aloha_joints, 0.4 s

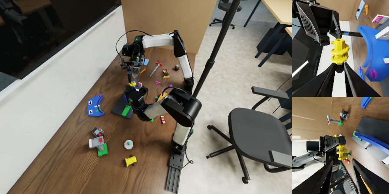R joints 9 117 107 -77 -60 -10, 373 -38 222, -13 85 -52, 28 -47 -84, 46. L joints -18 95 36 55 32 86, 389 29 195, 64 -77 -7, -12 -1 -99, 21. Camera 117 508 782, 19 -59 -79, -95 -31 0
[-0.319, 1.666, 0.626, 0.963, 0.562, 1.507, 0.22, 0.163, 2.049, 1.871, -1.345, -1.039, -0.167, 0.47]

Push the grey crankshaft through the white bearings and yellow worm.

[-0.363, 1.627, 0.638, 0.821, 0.464, 1.465, 0.09, 0.125, 1.940, 1.781, -1.336, -0.931, -0.183, 0.48]
